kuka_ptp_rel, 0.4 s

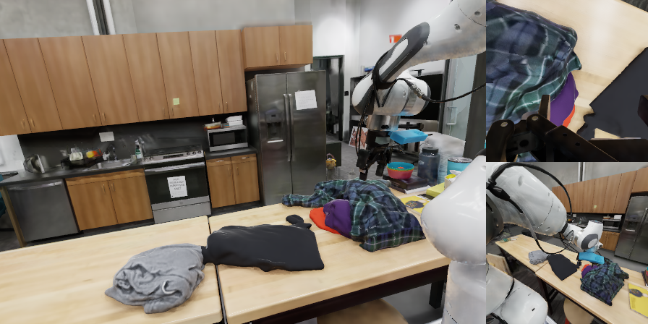R joints 2 -21 -24 -144 0 128 -36, 408 -142 261, 6 12 -99, -26 96 10, 89. Camera -215 452 566, 93 -24 -26, -27 -96 -10

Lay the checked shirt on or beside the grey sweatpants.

PTP_REL {A1 -1.04, A2 19.22, A3 -2.05, A4 20.31, A5 6.59, A6 -3.76, A7 -0.55}
